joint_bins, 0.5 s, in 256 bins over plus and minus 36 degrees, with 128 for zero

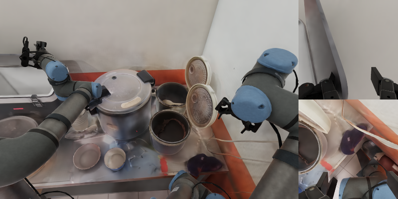R joints 46 -125 92 -62 -89 2, 241 -352 489, 7 -6 -100, -73 -69 -1, 88. L joints 81 -79 94 -187 -39 -64, 689 539 570, 74 66 -9, 42 -35 84, 52. Camera -81 -9 999, 68 -5 -73, -5 -100 1

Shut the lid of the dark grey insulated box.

128 128 128 128 128 128 254 127 118 143 133 129 104 154
